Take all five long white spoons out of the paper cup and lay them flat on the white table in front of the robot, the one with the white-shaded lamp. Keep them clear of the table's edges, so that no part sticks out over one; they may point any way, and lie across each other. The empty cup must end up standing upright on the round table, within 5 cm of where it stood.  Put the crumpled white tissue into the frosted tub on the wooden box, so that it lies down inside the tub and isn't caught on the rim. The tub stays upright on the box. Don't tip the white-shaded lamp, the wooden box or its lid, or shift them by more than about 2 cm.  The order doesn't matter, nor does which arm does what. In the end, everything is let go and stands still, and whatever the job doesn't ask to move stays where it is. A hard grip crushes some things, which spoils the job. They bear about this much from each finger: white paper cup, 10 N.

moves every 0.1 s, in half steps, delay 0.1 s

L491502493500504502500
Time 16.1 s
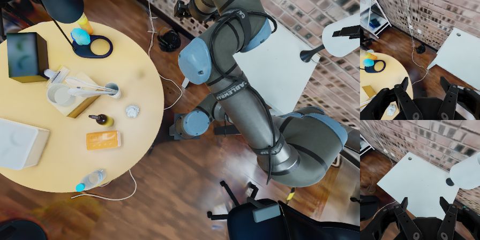C578 R700618363499588548600500502088 L533622361502590544600498500087

L481504486500508504500
L455510465499520510500
L436514452498528516500
L407522428500538522500
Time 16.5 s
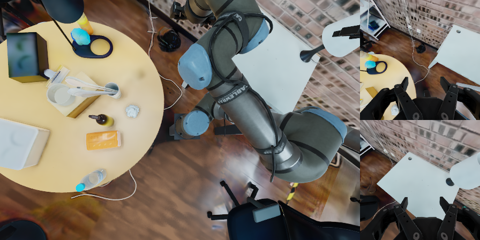C578 R700618363499588548600500502088 L528623358502590544600502492087

L393524419500544524500
L380526410499550528500
L378526410497552528500
L378528410497552528500
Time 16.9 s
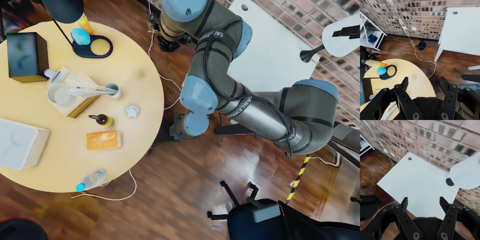C578 R700618363499588548600500502088 L506628341499590543590519461087

L378528410497552528500
L378526410499552528500
L378528408499550528500
L376528407499550528500
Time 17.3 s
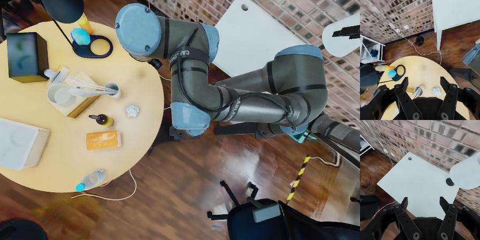C578 R700618363499588548600500502088 L486632327498591542571531437087

L376526409499550530500
L376526409497552528500
L376526409497552528500
L376526407497552528500
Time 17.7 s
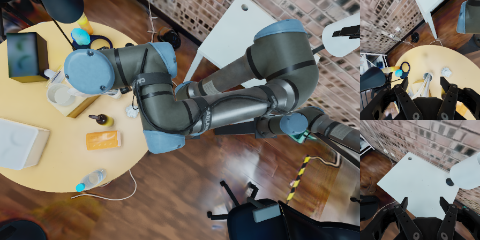C578 R700618363499588548600500502088 L461638308495590543537541417087

L378526408499552530500
L378526410499550528500
L380526412499550528500
L395522423498544524500
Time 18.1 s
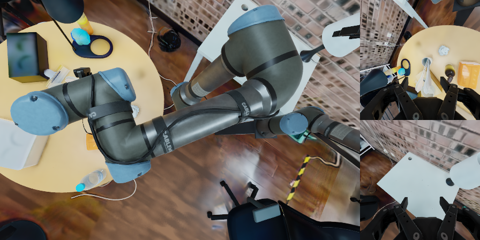C578 R700618363499588548600500502088 L442642293493590544506544411087

L410518433498538522500
L438512456499524514500
L457508468499516510500
L481502486500508504500
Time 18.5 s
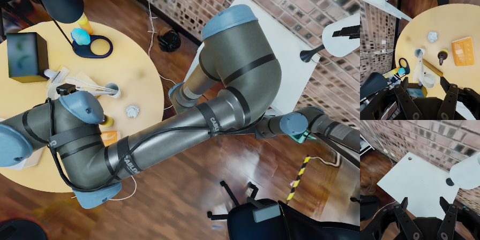C578 R700618363499588548600500502088 L427646282492589545481543412087

L493500493
hold
hold
hold
